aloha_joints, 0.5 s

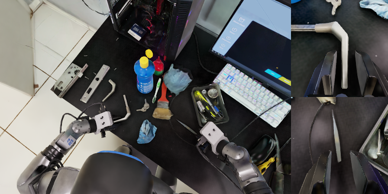R joints 10 -86 14 -19 50 6 30, 202 -200 53, 37 55 -75, 83 -56 0, 23. L joints 10 57 -9 -25 -21 16 -34, 194 109 14, 38 -71 -59, -89 -46 -2, 24. Camera 122 -30 753, 25 7 -97, 19 -98 -2
[0.177, 0.988, -0.161, -0.444, -0.368, 0.279, -0.598, 0.29, 0.179, -1.501, 0.238, -0.337, 0.866, 0.100, 0.517, 0.29]

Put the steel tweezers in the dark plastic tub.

[0.251, 1.080, -0.008, -0.603, -0.494, 0.385, -0.599, 0.30, -0.014, -1.313, 0.408, -0.264, 0.713, 0.184, 0.522, 0.28]
